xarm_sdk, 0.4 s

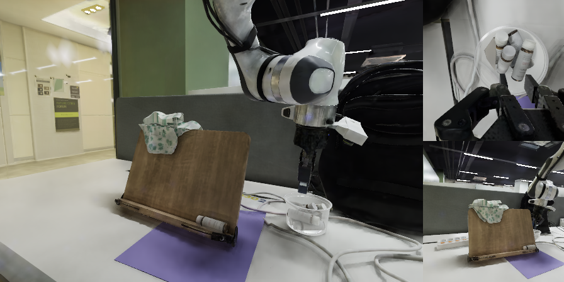R 670 -304 118, 19 6 -98, -98 4 -19, 31. Camera 85 -328 298, 88 45 -12, 46 -89 2
arm.set_servo_cartesian([669.7, -304.1, 117.7, -169.1, 3.9, -91.6])
arm.set_gripper_position(295)

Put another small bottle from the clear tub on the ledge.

arm.set_servo_cartesian([672.2, -313.2, 103.0, -169.3, 4.3, -94.5])
arm.set_gripper_position(300)
